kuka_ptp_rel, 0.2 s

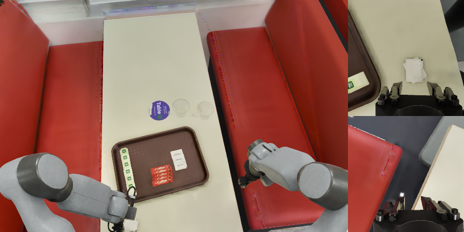R joints 72 67 -146 102 -54 34 10, 431 -280 95, 0 0 -100, -55 84 0, 35. L joints -70 -70 142 -131 -71 21 4, 266 221 64, 1 0 -100, -99 11 -1, 54. Camera 61 -6 1308, 50 3 -87, 4 -100 -1

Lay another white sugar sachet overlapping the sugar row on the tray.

R: GRIP(35.9)
L: PTP_REL {A1 1.84, A2 -0.21, A3 -0.10, A4 0.73, A5 -0.08, A6 -0.02, A7 -1.21}
L: GRIP(54.7)
